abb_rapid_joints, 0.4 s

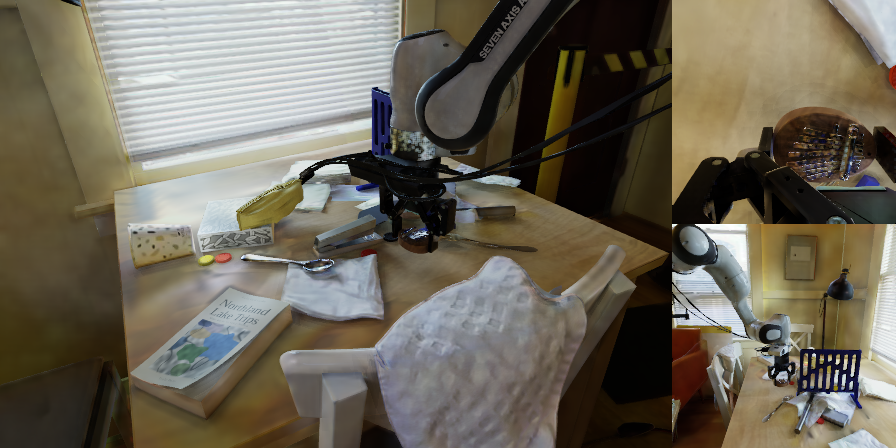R joints 30 30 -12 -119 8 148 103, 562 175 42, 1 -3 -100, 100 1 1, 71. Camera 168 737 445, 64 -60 -47, -70 -71 -5
MoveAbsJ [29.9,30.5,-11.9,-118.7,7.8,148.2,103.2], vmax, fine, tool0;
g_MoveTo 70.5;

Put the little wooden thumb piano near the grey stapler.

MoveAbsJ [27.1,34.8,-9.4,-115.1,10.6,148.8,100.6], vmax, fine, tool0;
g_MoveTo 30.3;
